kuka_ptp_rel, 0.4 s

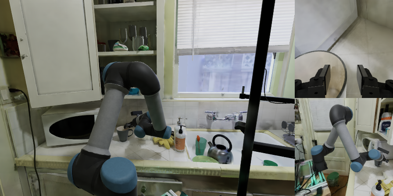R joints -240 -56 118 -175 -33 -52, 580 -319 101, 83 23 -51, 17 -97 -17, 35. Camera -412 160 573, 81 -55 -22, -56 -83 -2

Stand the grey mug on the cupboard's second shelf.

PTP_REL {A1 0.06, A2 -0.10, A3 0.03, A4 0.01, A5 -0.28, A6 -0.09}
GRIP(0.2)
